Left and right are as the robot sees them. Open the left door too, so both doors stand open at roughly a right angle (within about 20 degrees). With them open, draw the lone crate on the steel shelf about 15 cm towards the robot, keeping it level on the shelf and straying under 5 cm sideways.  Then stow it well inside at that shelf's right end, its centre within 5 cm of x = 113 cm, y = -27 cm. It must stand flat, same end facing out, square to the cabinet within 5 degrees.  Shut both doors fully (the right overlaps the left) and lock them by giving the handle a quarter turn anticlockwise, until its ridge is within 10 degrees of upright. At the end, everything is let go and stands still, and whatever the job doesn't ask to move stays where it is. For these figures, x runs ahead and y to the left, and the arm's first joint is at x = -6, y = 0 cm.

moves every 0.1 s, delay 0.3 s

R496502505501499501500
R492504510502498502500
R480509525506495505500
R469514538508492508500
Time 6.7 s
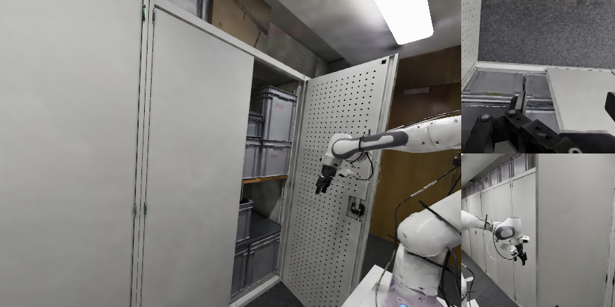C505 R629571480484598507426492434087e693492369

R458520551510488511500
R451525561512486512500
R448527567513486513500
R446527571514486512500
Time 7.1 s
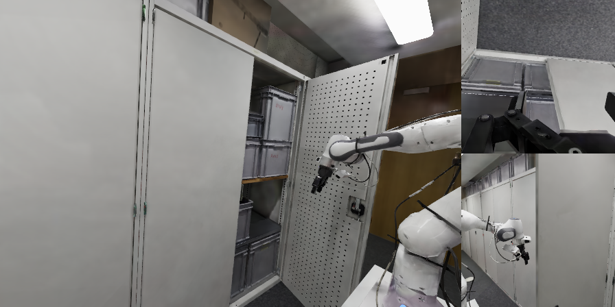C505 R621573488477596514430494429087e690490375

R446525574514485512500
R445524576515485511500
R442523574514485512500
R438523572514484512500
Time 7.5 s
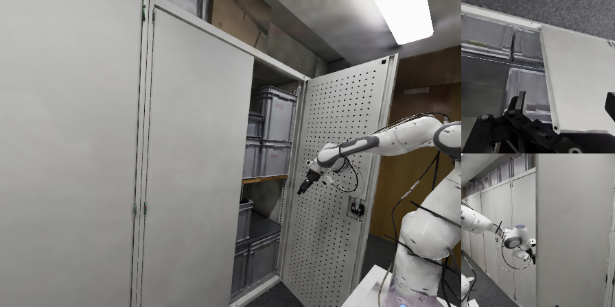C505 R605581505460589522441494419087e681487391

R432522567513483513500
R427521564512482513500
R423521560510481514500
R422520559509481516500
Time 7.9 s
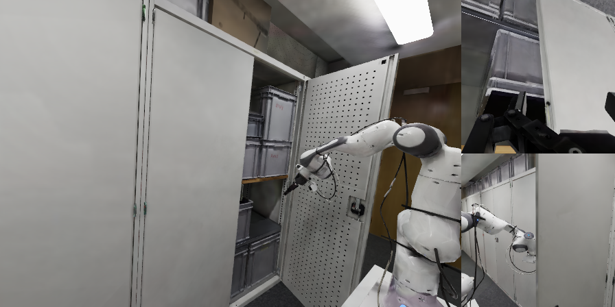C505 R590587520445580524453494412087e667489406

R423520559509481516500
R424521558509482517500
R426520552508485515500
R427518545506488513500
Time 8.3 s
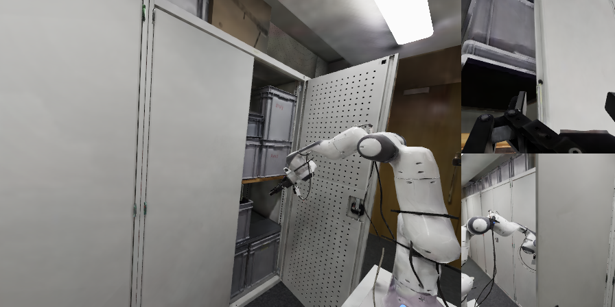C505 R566594535428567518472496404087e645499423

R429515536505491510500
R430511530504493509500
R434508524503495508500
R438506520503496507500
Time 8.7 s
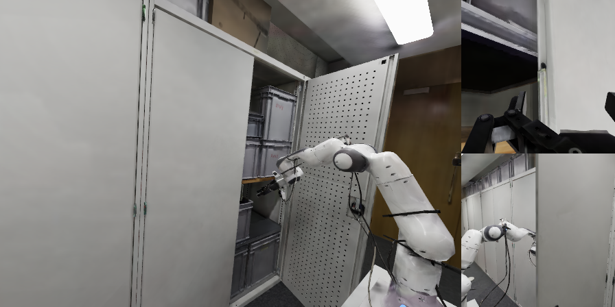C505 R549600544420558512484498401087e635512435

R448503512501498506500
R456501506501499505500
R466498502500501504500
R472496499500502503500
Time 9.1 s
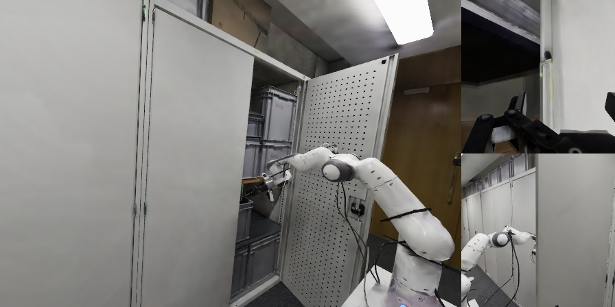C505 R530603548416554509490500401087e628524442

R480496499
R485496500
R491497503
R494497505
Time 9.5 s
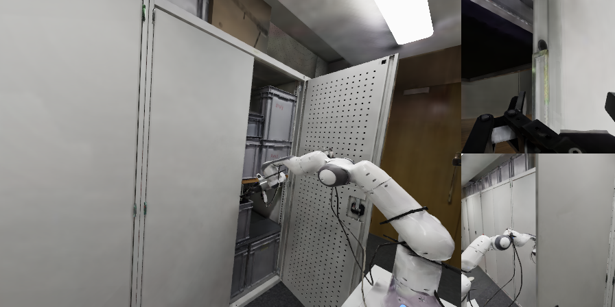C505 R519604546414551507491499400087e624529443

R496497506
R497498506
R497498506
R497498506
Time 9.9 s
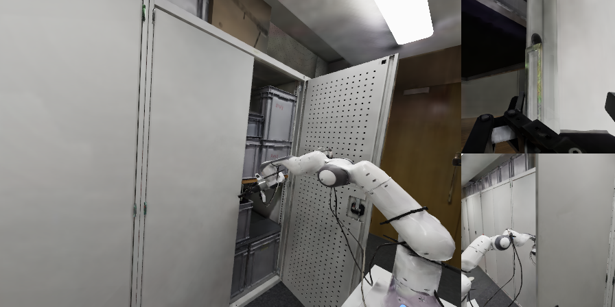C505 R518604545414551507491499400087e624529443

R497498505
R498499503
R499499502
hold
hold
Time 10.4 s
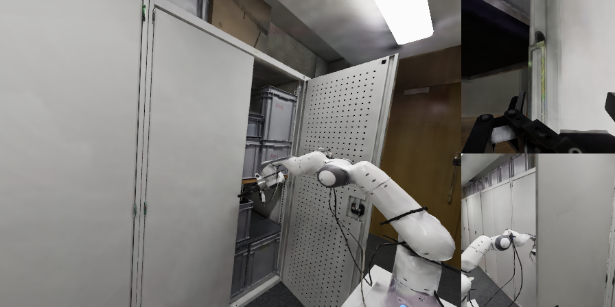C505 R517604546414551509490499401087e623530443

hold
hold
hold
hold
hold
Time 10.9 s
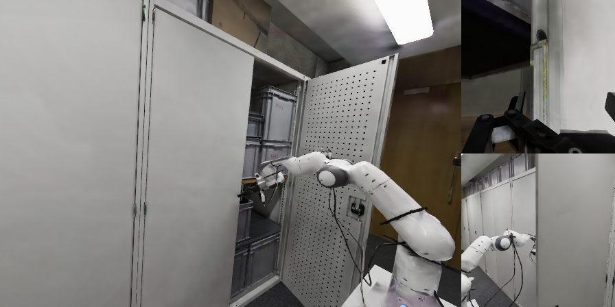C505 R517603547414550509489499401087e623530443

hold
R502500496
R505500493501499499500
R507500490
R510500487
R514499482501498499500
R517498477
R522495468501497499500
R527493461501497499500
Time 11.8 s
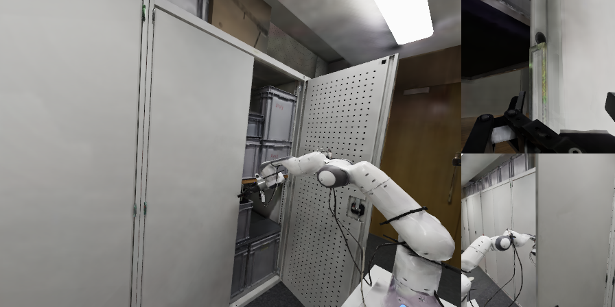C505 R518604546414550509489499401087e624529443

R533491448501496499500
R538489438500496498500
R543483425500495498500
R545478415500494498500
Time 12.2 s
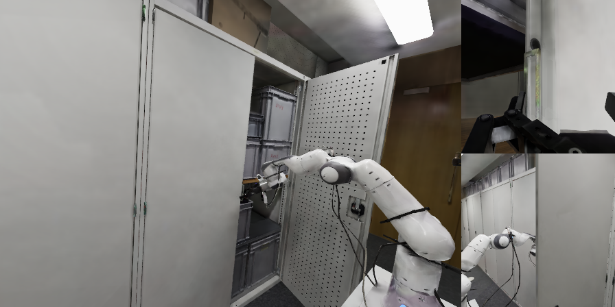C505 R521605542414551508490499400088e626525441

R547472402501493498500
R549468392501493498500
R549466383501492498500
R549466379501492498500
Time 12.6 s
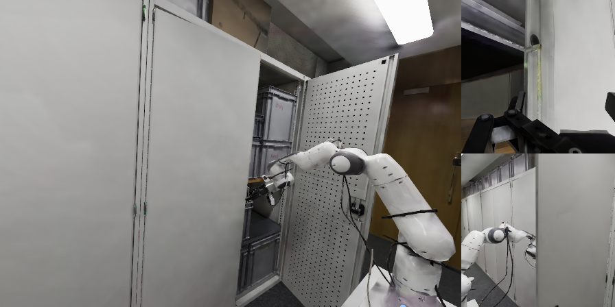C505 R530603529415553505493499400088e632512433

R547466376501491498500
R547468378501491498500
R544471380501491498500
R540472381502490499500
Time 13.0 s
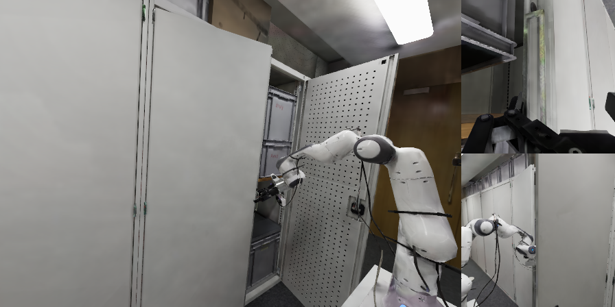C505 R539595503416554501498499400088e645497418

R535473382502490499500
R531473384501491499500
R526474386500491498500
R522475389500492498500
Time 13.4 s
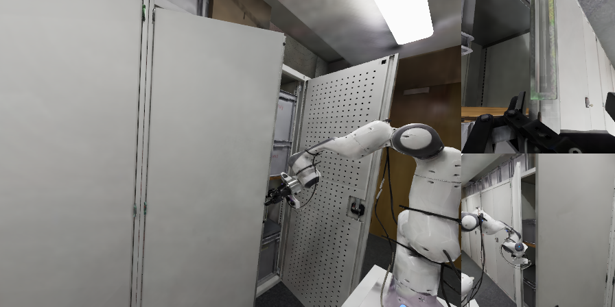C505 R547586472416555495506499400088e663488401

R517481394500491498500
R513486398501491498500
R508494406501490497500
R504501412501489497500
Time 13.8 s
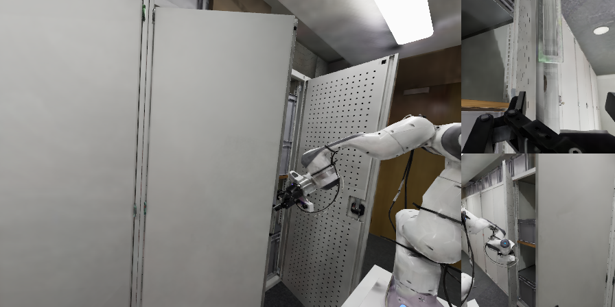C505 R549579440418556487515500401088e680487387

R498505419500489497500
R493507425500490497500
R488507432500490497500
R483506436500491497500
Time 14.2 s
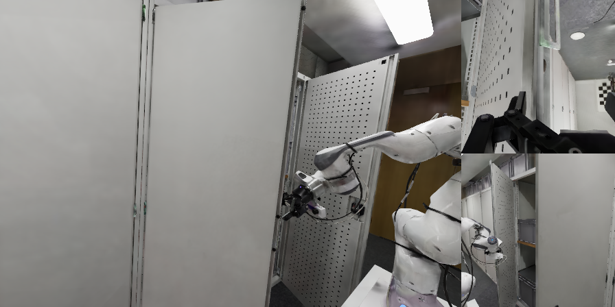C505 R547576410421558478528501404088e689489379

R477506441500492497500
R473507446500492496500
R471508451500493496500
R470508456500493496500
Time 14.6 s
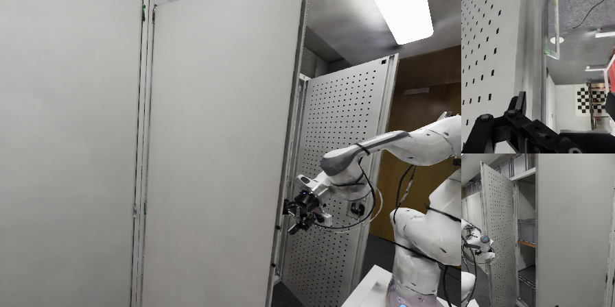C505 R543577386427560469540502408088e688489379

R471508460501494496500
R472508463501494496500
R474508467501495496500
R476507470502495496500
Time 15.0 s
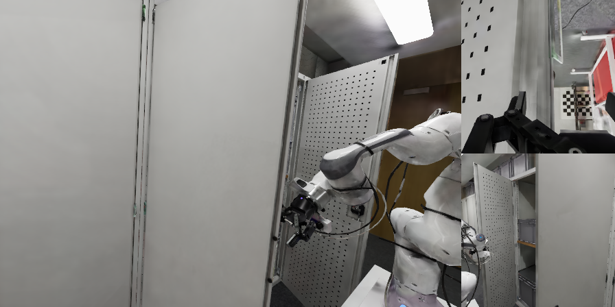C505 R536577372430562464547501412088e681488380

R478507474502496496500
R480506476502496496500
R483506479501497497500
R486505482501497497500
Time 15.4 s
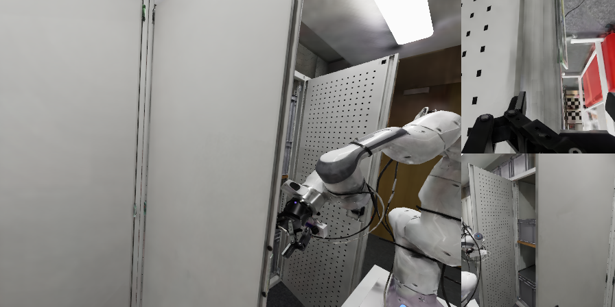C505 R529578361434564460552500415088e672487381

R489505486501498498500
R491505489
R493504493502499498500
R496504495
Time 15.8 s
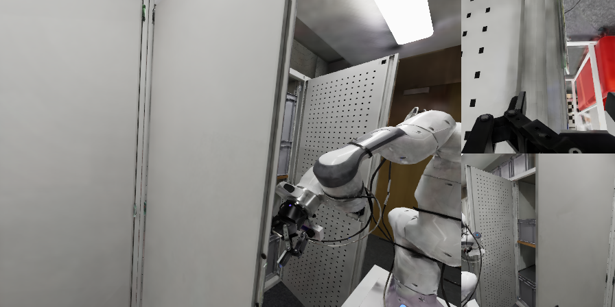C505 R524579354438566458556499417088e665487383

R498503498
R499503500
R501503501
R501504501
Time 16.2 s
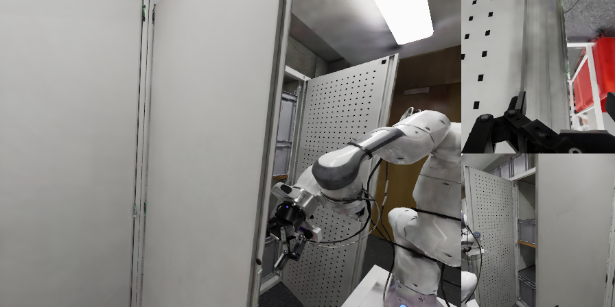C505 R522579352439567457557499418088e662488383

R501504502
R501503501
R501503502
R501502502
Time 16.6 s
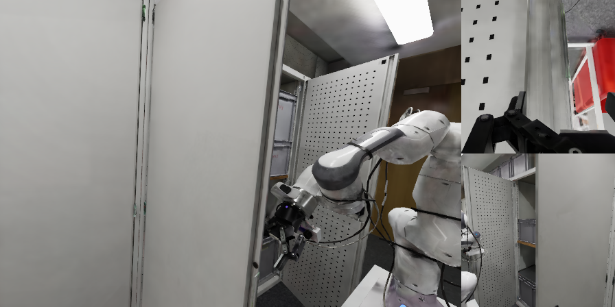C505 R522579352439567458557500418088e662488383

R501501502
R501500502
hold
hold
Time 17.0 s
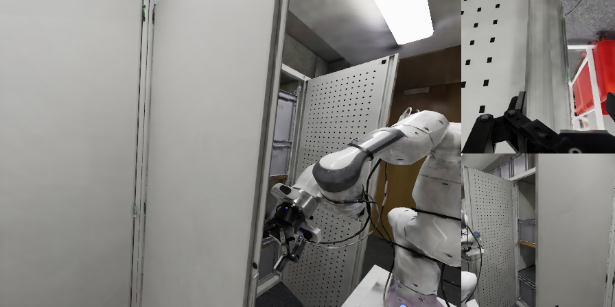C505 R522580352439568458557500418088e661488383

hold
hold
hold
hold
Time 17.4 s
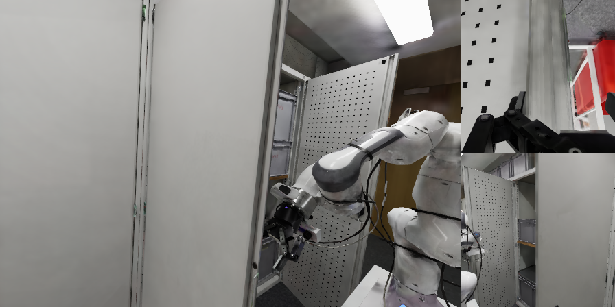C505 R522580352439568458557500418088e661488383

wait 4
R506499505501501500460
R511499509502503500460
R526499523506507499462
R539498536509511499472
R550497552512514498481
R556495564514515498490
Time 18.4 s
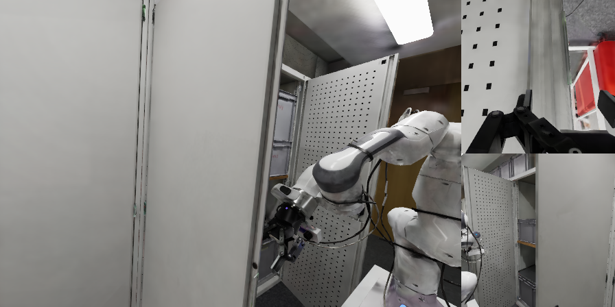C505 R523581353439568460555500417070e663488383

R552495576515513497500
R546497585515512497500
R537499590514509496500
R530502591513506495500
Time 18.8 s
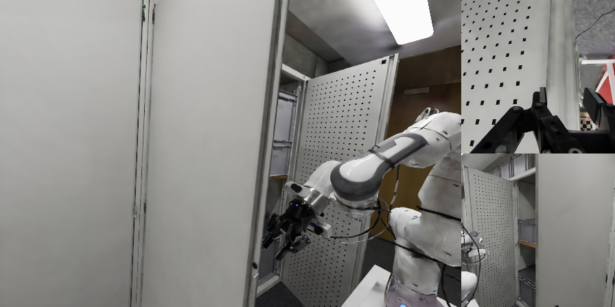C505 R534581367437574475545508411046e674487380

R524502592512505494500
R520502591512504494500
R518502589512503494500
R517502589512502494500
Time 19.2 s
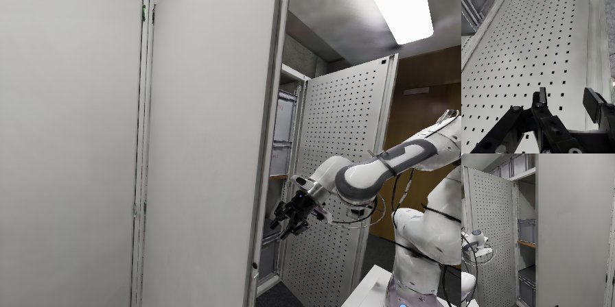C505 R544581394438578493537521409046e685489375

R516502589513501494500
R514503589513501494500
R512505589513501494500
R508504591512501494500
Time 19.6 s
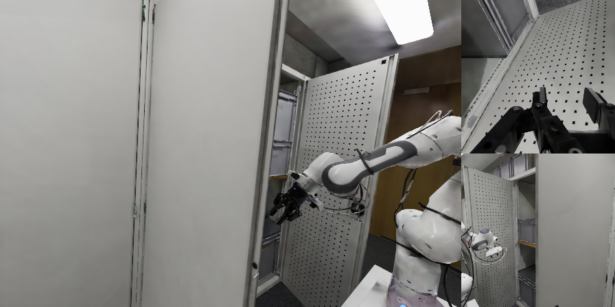C505 R550582421443582507532530410046e684489374

R504505593512500495500
R502507596512500495500
R498512597512499495500
R496516597512498495500
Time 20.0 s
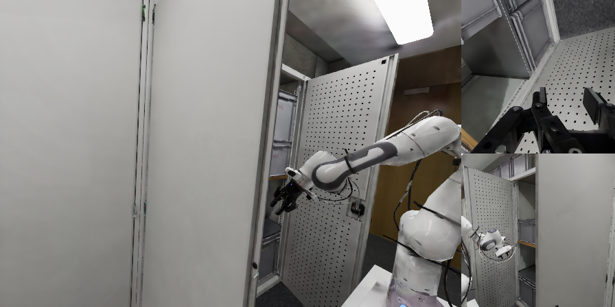C505 R556583447448583519531539413046e678488377

R493520597511497495500
R492523598510496495500
R491524599510496495500
R491524601510496495500
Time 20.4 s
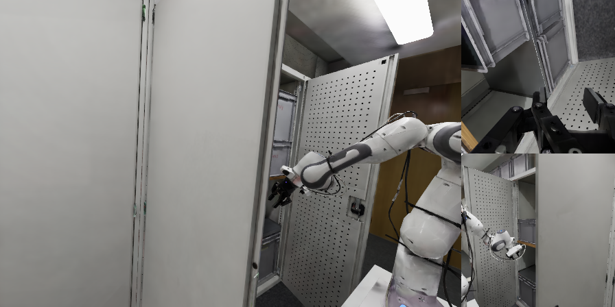C505 R560585473453583530532548418046e669487387

R490525601510496495500
R491525601511496495500
R490525602511496496500
R489526602511496496500
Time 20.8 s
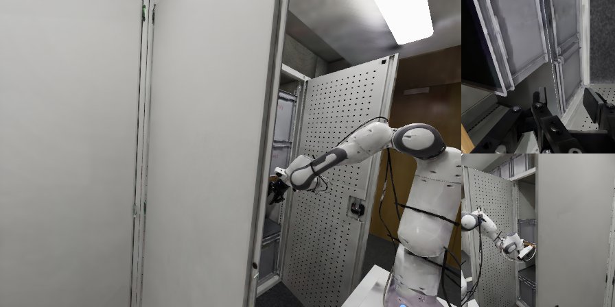C505 R561591499458582538536553424046e658489404

R486526600511496497500
R483527599511496497500
R481526588510496498500
R480524579509497499500
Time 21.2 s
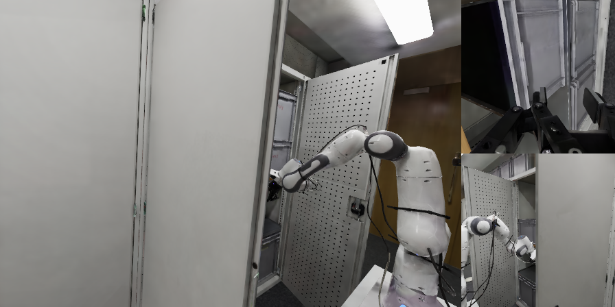C505 R561599529462580546541559430046e649498423

R482519561507497499500
R485514547506497500500
R489508532504498500500
R492503521503498500500
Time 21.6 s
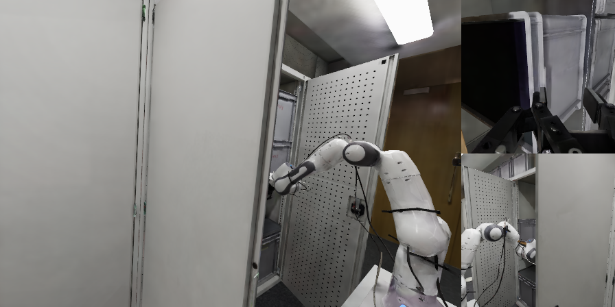C505 R558605548463578550543563435046e643507435

R496501515
R498501511
R499502510
R499503509
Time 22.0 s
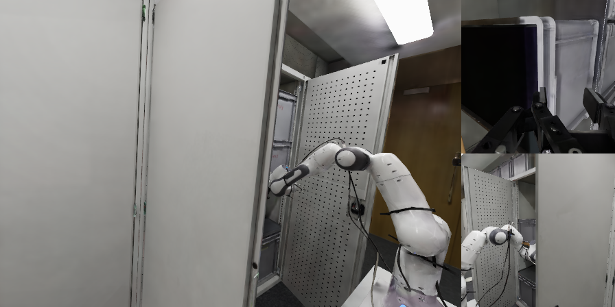C505 R555607555462576552544565437046e640512440

R500503508
R500503506
R500501504
hold
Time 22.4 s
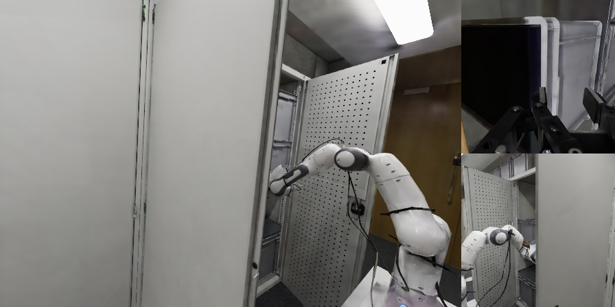C505 R554607556462576553545565439046e639513441

R499499499
R499499497
R499499497
R499499497
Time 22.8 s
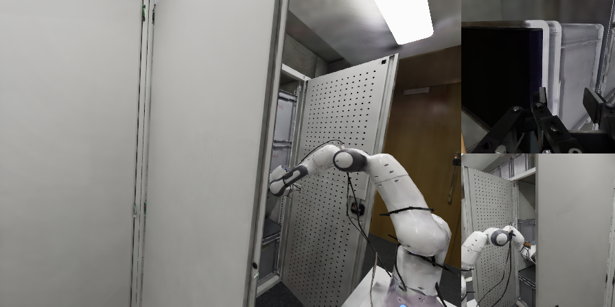C505 R555608558462576553545565439046e639514442

R500499498
R501499498
R501500498
R501500498
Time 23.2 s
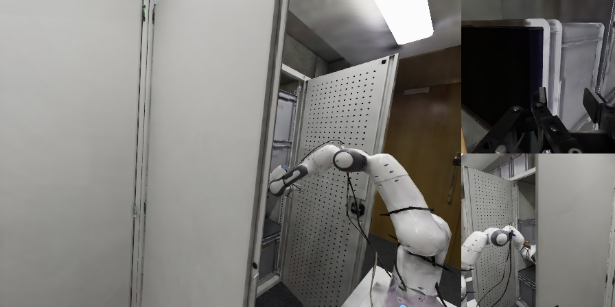C505 R554608558462576553545565439046e639514442

R501500498
R501500498
R501500498
R501500498
R501500498
R501500498
R501499499
R501499499
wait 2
R500503503
R498506508
R495517519
R491527531
R486537543
R481544551
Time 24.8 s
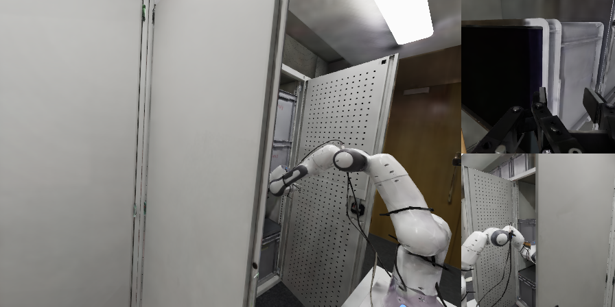C505 R554608558462576553545565439046e639515443

R478546554
R477545553
R477539546
R478534539
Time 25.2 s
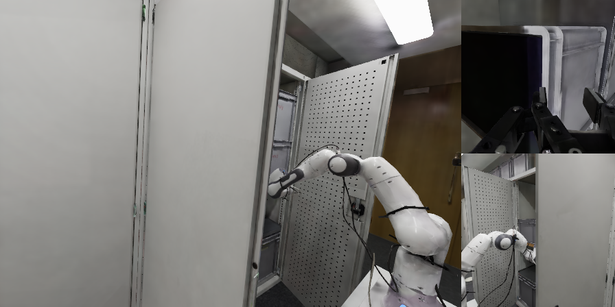C505 R553616565462576553545565439046e637523448

R479529532
R481525527
R484520522
R487516517
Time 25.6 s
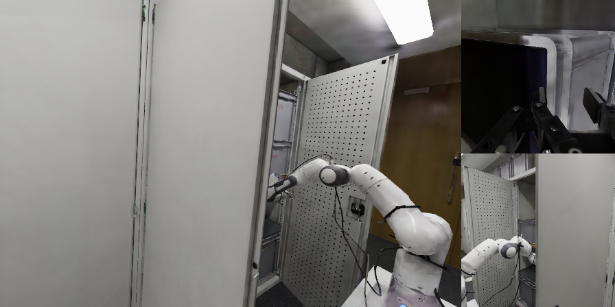C505 R549626575462576552545565438046e634537455

R489512513
R491509509
R492507507
R494507505
